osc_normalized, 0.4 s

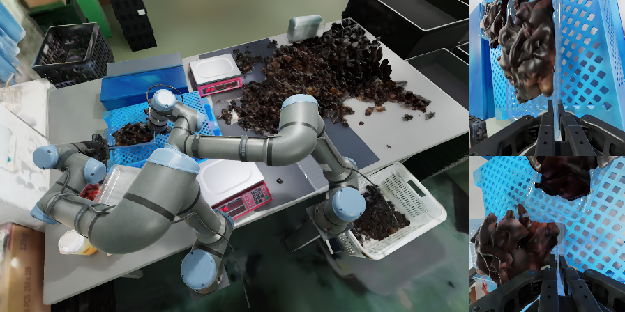R 606 329 233, 32 33 -89, -21 -89 -41, 7. L 607 524 230, 53 -33 -78, -78 17 -60, 7. Camera -90 207 1055, 47 -19 -86, -37 -93 0

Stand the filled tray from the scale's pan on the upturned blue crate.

[-0.006, 0.039, -0.189, -0.005, 0.002, 0.006, 0.84, -0.008, 0.037, -0.185, 0.006, -0.004, 0.003, 0.84]
